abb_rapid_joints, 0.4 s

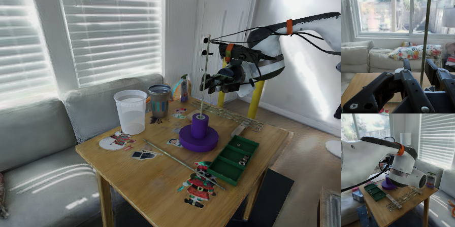R joints 78 -38 -97 -118 52 105 64, 553 -25 199, 24 97 -3, 97 -24 0, 28. Camera 380 534 424, 41 -77 -48, -88 -48 2
MoveAbsJ [78.2,-37.9,-97.4,-118.1,52.2,104.6,63.8], vmax, fine, tool0;
g_MoveTo 28.1;

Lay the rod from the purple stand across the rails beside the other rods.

MoveAbsJ [79.7,-39.5,-98.9,-118.6,53.5,106.4,61.9], vmax, fine, tool0;
g_MoveTo 28.3;
